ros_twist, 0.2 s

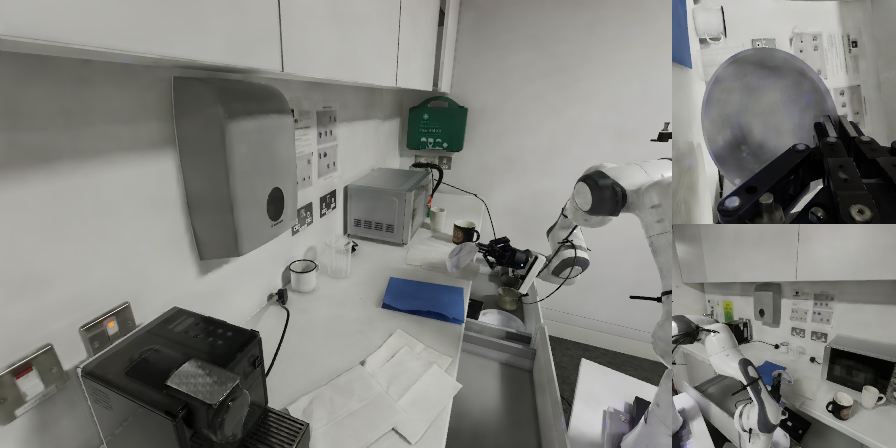R 514 -302 127, 77 56 30, -25 -17 95, 7. Camera 223 785 601, 61 -71 -36, -76 -65 -1

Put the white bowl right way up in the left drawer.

twist: {linear: {x: -0.002, y: -0.002, z: 0.001}, angular: {x: 0.00, y: 0.00, z: 0.00}}
gripper: {position: 0.000}
